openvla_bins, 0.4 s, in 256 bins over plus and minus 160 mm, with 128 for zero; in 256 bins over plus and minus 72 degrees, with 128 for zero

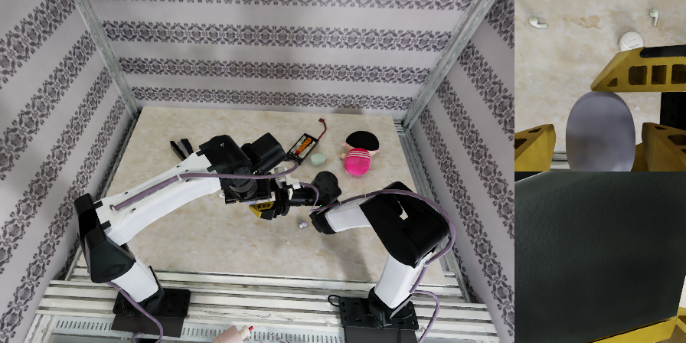R -12 64 717, -99 -1 -12, -6 -82 57, 58. L -20 57 703, 9 28 96, 99 -14 -5, 56. Camera 837, 1 -57 -82

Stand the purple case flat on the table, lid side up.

128 128 128 128 128 128 140 128 127 128 129 128 128 120
